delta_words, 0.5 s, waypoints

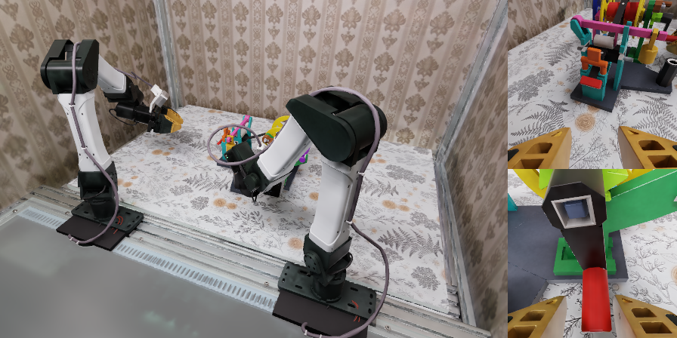R 51 530 698, 31 51 80, 93 0 -36, 33. L -251 451 900, 95 32 4, 5 -2 -100, 34. Camera 598, 0 58 82, 100 0 0

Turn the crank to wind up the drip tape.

R left 1 up 3 away 1 tipaway 1 open 1 L right 0 tipaway 0 open 1
